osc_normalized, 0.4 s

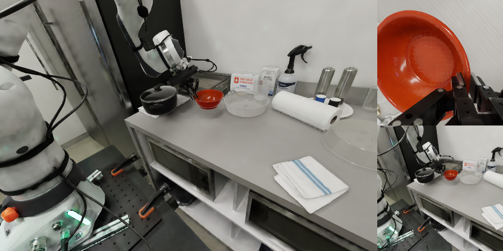R 642 187 147, 28 -22 -93, -73 59 -36, 8. Camera 94 -399 510, 52 64 -56, 71 -69 -12

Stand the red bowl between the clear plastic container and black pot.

[0.094, 0.433, -0.215, 0.003, 0.000, 0.287, 0.99]
